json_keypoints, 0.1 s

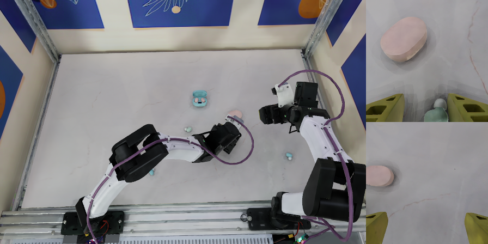R 349 -324 123, 61 17 -77, 24 -97 -2, 71. L 320 -176 21, 65 -46 -60, -63 -78 -8, 37. Camera -179 -1 959, 51 0 -86, -2 -100 -2
{"right": {"points": [275.5, -344.2, 215.8, 337.9, -279.5, 124.1, 359.8, -368.2, 122.0]}, "left": {"points": [241.8, -120.6, 93.3, 301.8, -198.0, 18.5, 337.4, -154.1, 23.0]}}

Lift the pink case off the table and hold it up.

{"right": {"points": [261.0, -320.9, 204.6, 327.4, -255.8, 116.1, 350.0, -344.2, 115.2]}, "left": {"points": [236.6, -97.4, 120.7, 309.7, -184.7, 73.3, 343.9, -138.7, 76.1]}}
